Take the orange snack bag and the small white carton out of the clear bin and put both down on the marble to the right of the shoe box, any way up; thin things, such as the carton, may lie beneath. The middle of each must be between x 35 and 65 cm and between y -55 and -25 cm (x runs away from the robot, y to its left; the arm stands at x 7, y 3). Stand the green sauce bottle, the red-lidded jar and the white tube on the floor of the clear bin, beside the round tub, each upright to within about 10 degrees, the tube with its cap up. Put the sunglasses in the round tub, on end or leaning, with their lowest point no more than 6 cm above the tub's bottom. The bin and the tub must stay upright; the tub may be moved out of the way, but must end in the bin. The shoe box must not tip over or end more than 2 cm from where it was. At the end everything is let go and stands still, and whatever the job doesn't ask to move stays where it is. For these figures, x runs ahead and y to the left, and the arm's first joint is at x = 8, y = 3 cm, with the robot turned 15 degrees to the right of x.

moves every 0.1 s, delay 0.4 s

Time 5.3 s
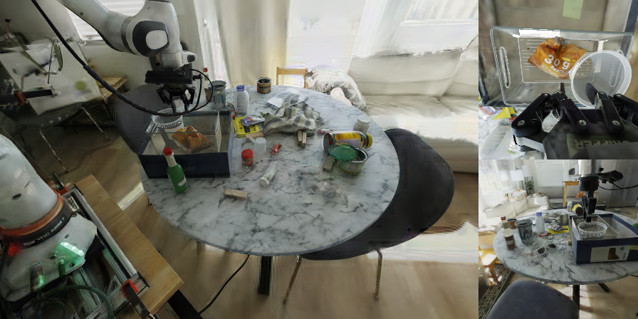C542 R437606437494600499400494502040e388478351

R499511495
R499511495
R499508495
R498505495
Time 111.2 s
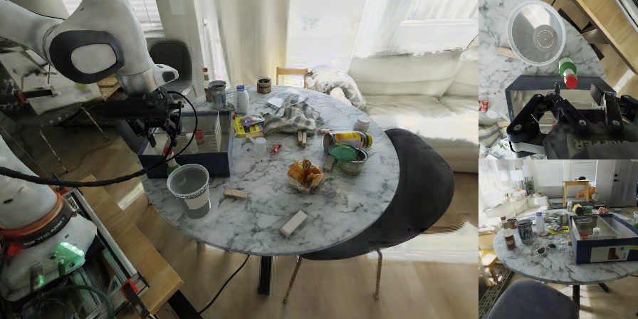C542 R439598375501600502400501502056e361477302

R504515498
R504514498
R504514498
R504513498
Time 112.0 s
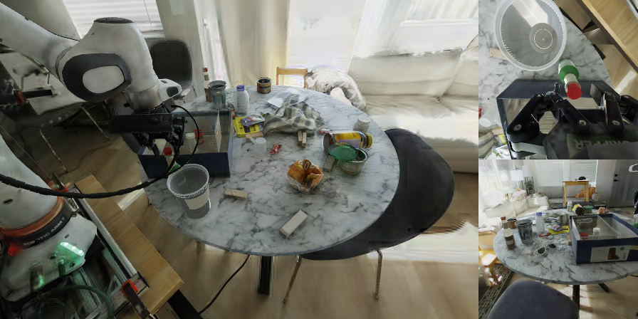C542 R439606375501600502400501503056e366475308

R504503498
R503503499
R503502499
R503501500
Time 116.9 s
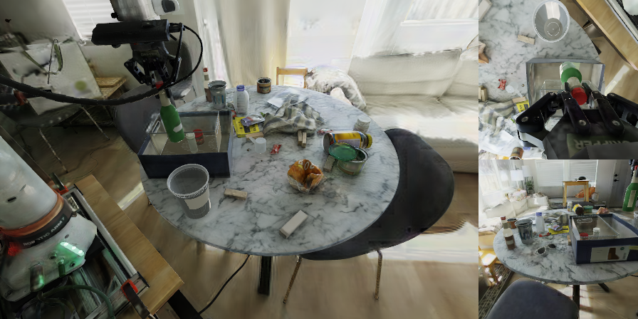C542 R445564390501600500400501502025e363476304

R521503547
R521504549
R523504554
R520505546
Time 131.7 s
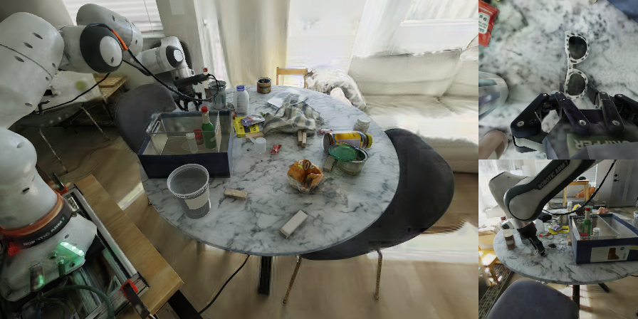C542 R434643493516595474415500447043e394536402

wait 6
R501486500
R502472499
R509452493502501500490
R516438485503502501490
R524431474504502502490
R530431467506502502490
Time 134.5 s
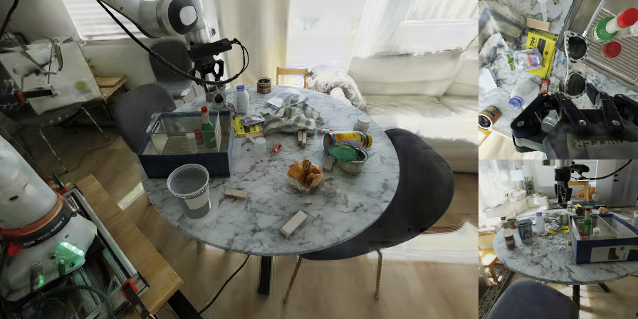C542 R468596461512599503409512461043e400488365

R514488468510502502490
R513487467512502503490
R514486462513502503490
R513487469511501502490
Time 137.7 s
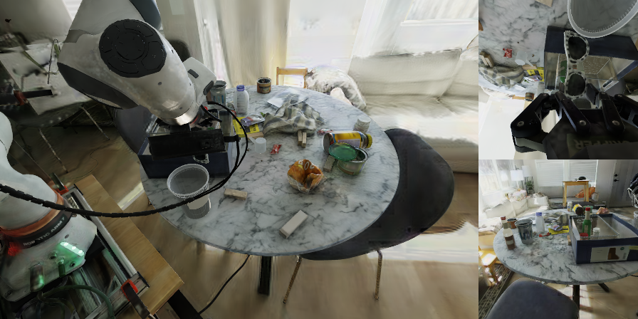C542 R465583374497575566400502494043e365474313

R495482479508500498490
R499485483507499498490
R502487487506499498490
R504490489505499497490
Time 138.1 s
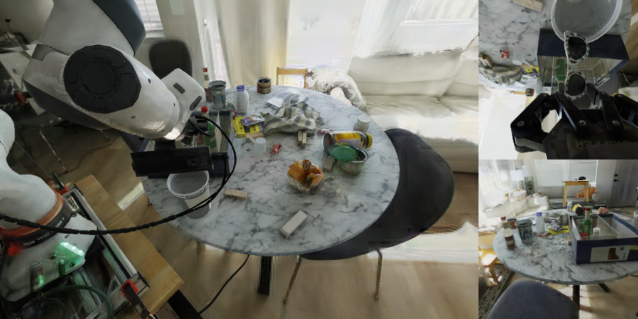C542 R460582367497571571400499496043e360475309

R506491490505499497490
R506491490505499497490
R507491489505499497490
R508490489505499497490
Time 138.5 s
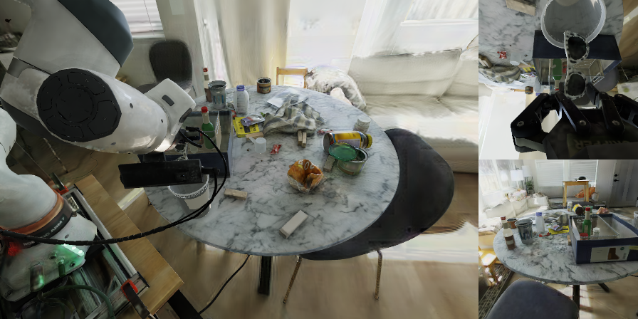C542 R456582363496568573400498497043e356476308

R509488490504499497490
R511487492504499497490
R511486493503499497490
R512486493503499497490
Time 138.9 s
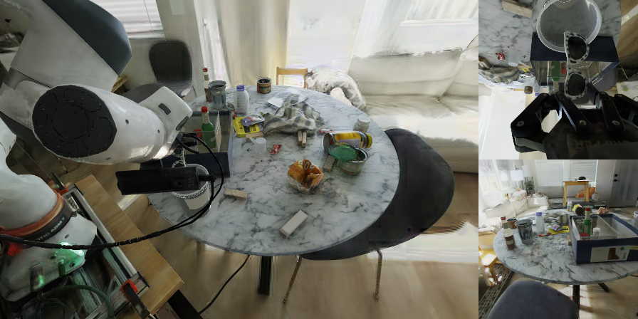C542 R455584361496567575400497497043e356477307

R512486493503499497490
R512486493503499497490
R512486494503499497490
R510489496
R507494498
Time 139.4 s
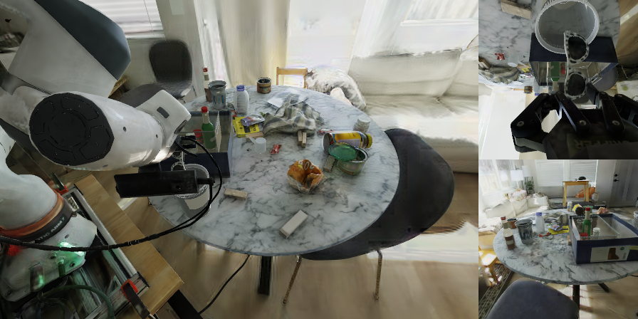C542 R454585361496566575400497497043e356477307

R503499500
R501502501
R500503501
R500503501
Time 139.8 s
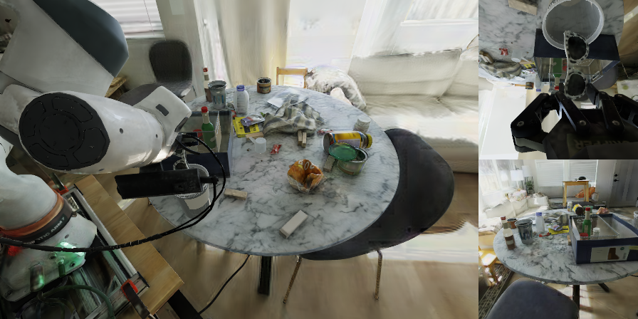C542 R457581359497564577400500496043e356477307

R500502501
hold
hold
hold
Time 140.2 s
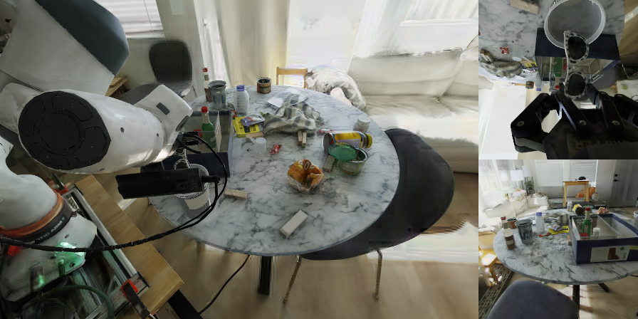C542 R457581359497564577400500496043e356477307

R501499502
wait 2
R501511502
R501523501
R501537501
R501549499
R501551498
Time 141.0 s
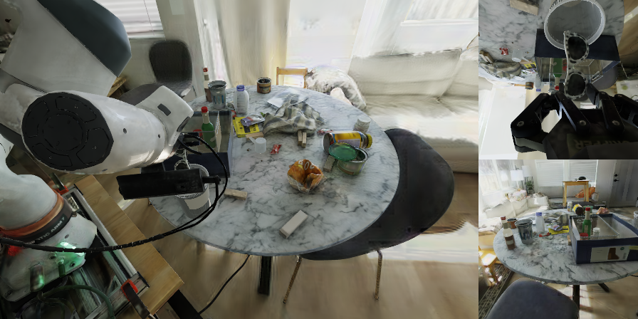C542 R457581359497564577400500496043e358476307

R501551497
R501546497
R502541497498502500490
R502535496497502500490
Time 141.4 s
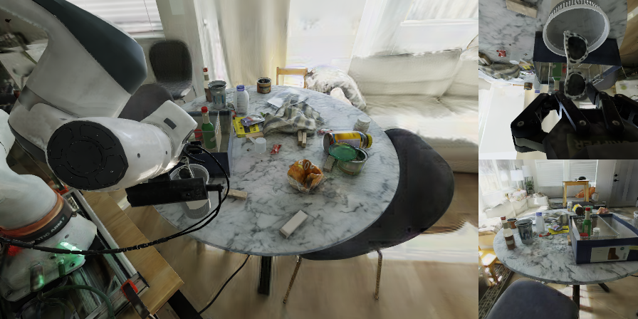C542 R457589360496563578400500495043e365475309

R503528496497502499490
R504523495497501499490
R505518496
R505516495
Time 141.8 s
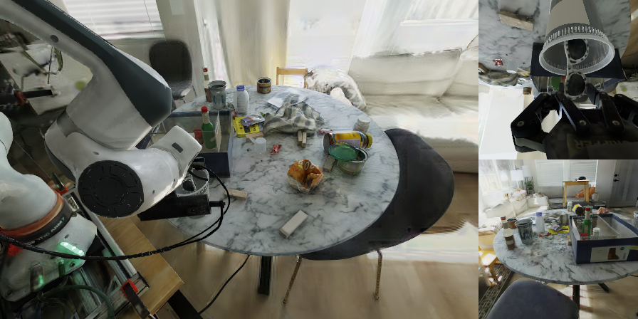C542 R456601360495562578400499495043e376474313

R504515496
R503515496
R502515497
R502512497
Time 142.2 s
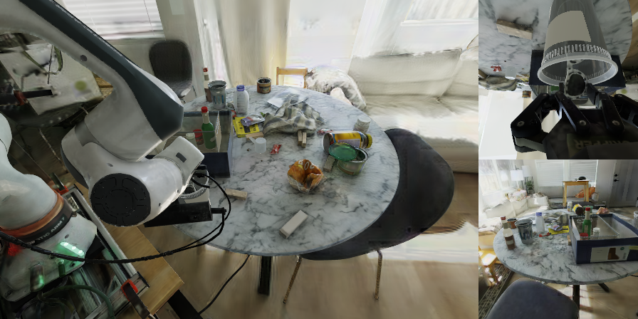C542 R456606360495563577400499494042e383474317

R502509497
R502505497
R502503497
R501502497
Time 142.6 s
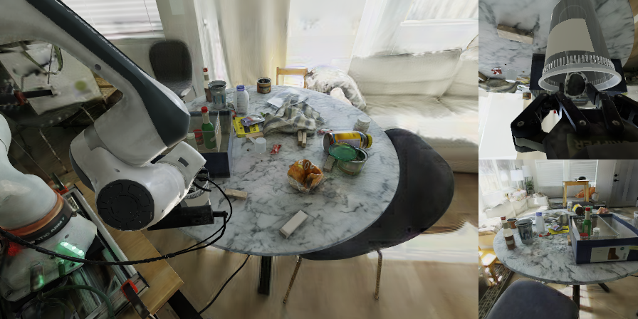C542 R457610360495564577400499494042e387474319

R501502498
R500502498
R500502499
R499502499
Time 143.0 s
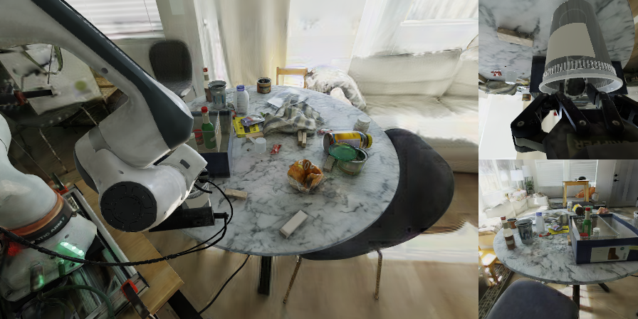C542 R457611360495564577400499494042e388474320

R499502499
R499502499
R499501500
R498501500
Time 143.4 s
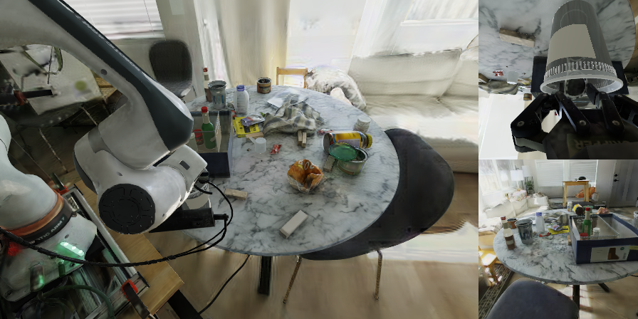C542 R458611359496564577400500495042e388474320

hold
hold
hold
hold
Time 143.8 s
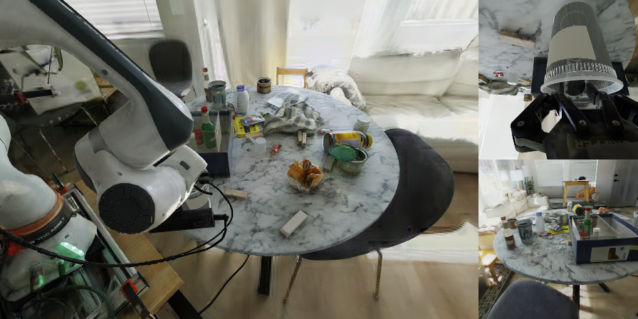C542 R458611359496564576400500496042e389474320

hold
R500498500501501500514
R500498500501501500511
R500499500501500500511
R500499500500500499507
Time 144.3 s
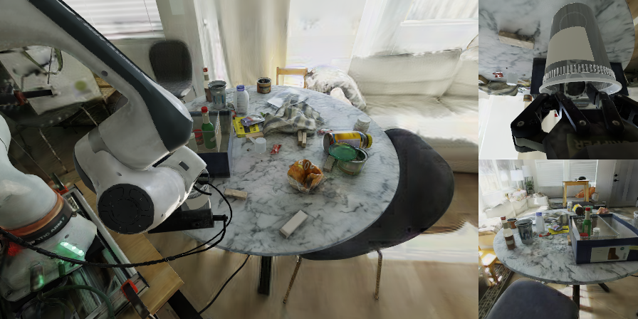C542 R457612359496565576400499496042e389474320

hold
hold
hold
hold
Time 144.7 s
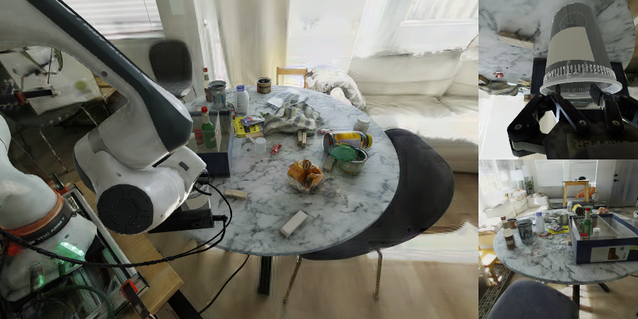C542 R457612359497564576400500496054e389474320

hold
hold
hold
hold
hold
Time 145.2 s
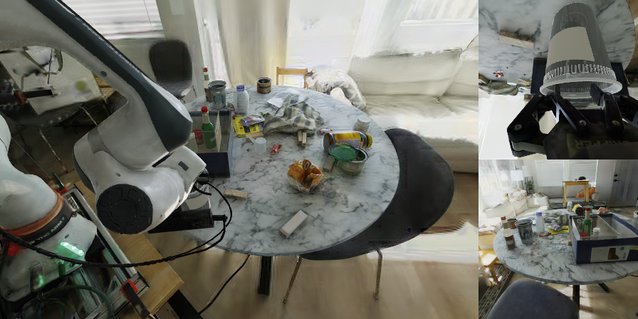C542 R457612359497564576400500496054e388474320

hold
hold
R500486500
R501473500
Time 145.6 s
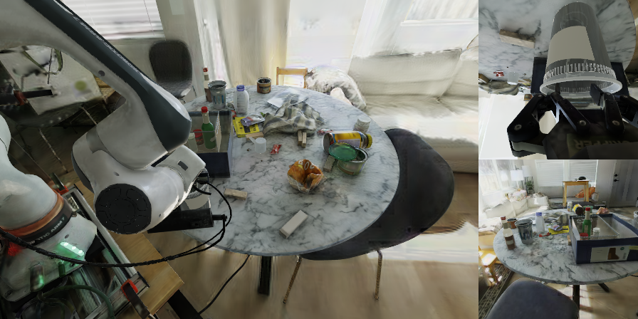C542 R457612359497564577400500496054e387474319

R502467498495500502500
R503465497491501502500
R506473496484501502500
R507482495479501503500
R509490494475502503500
R510496493473502504500
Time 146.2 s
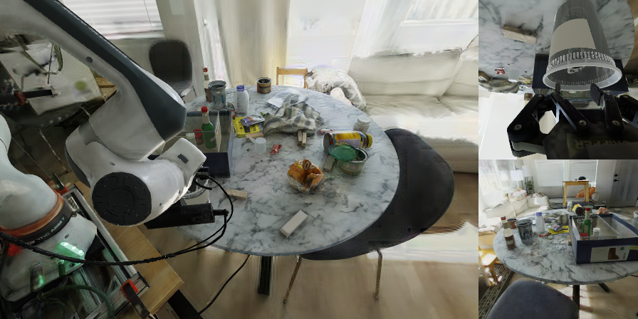C542 R458607359497566575400500495054e382474316

R510499492472502504500
R512501491471502505500
R514500490471503504500
R515501490472503504500
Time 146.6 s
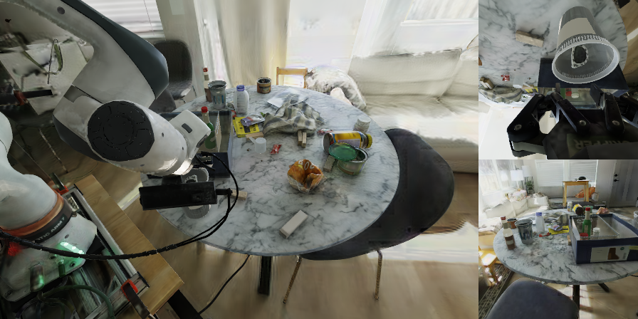C542 R462601358497580560400499496054e372474313

R513502491479503504500
R512504491481502504500
R512506489481502505500
R512507489480502505500
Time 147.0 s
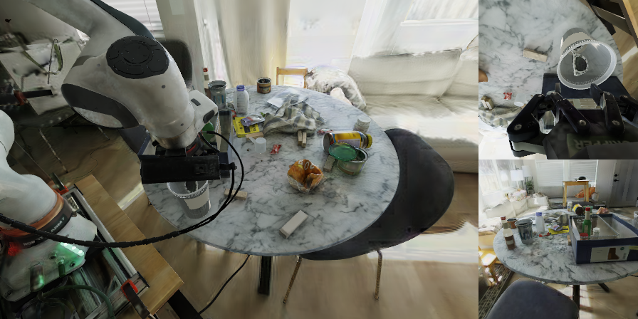C542 R464599356496593537400497498054e369473316

R509507492484502505500
R507506493485502506500
R506506492484502506500
R505505492487502506500
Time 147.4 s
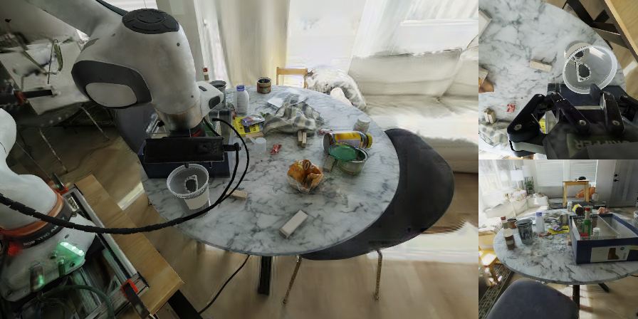C542 R468598355498598520400498500054e370473319

R503505494490502506500
R502505494493502506500
R501505493495501506500
R500505494495501505500
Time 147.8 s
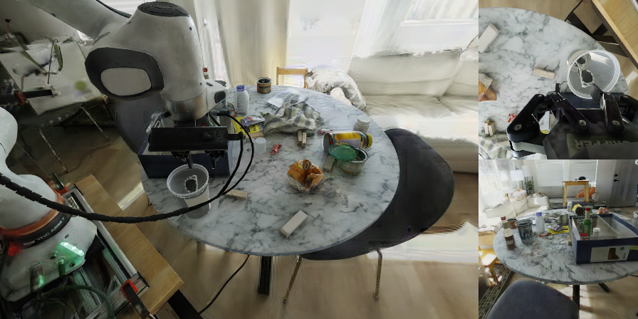C542 R470599354498600508400498501054e372473322

R499505494495501505500
R500505496496501504500
R501504498497500503500
R501502499
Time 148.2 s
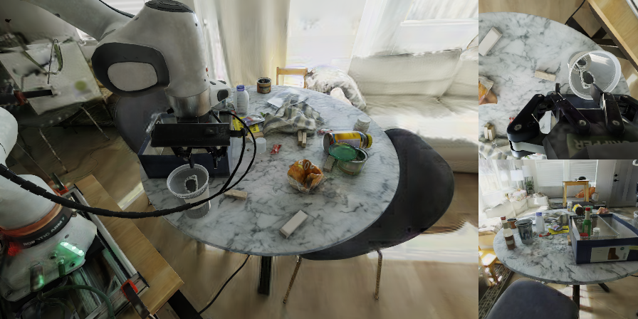C542 R471599354497600504400497502054e374473323

hold
hold
hold
R498499500
